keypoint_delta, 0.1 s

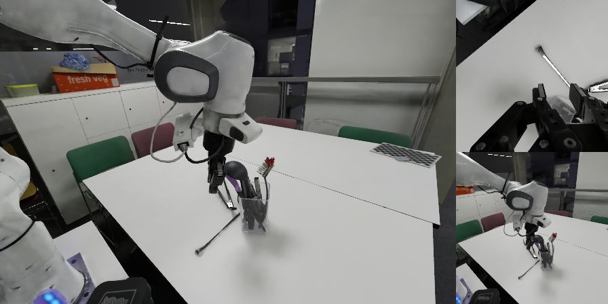R -59 292 440, -22 97 11, -16 -15 98, 36. Camera 586, -3 42 91, 100 6 0

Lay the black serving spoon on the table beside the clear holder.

R546510474458492526479479534
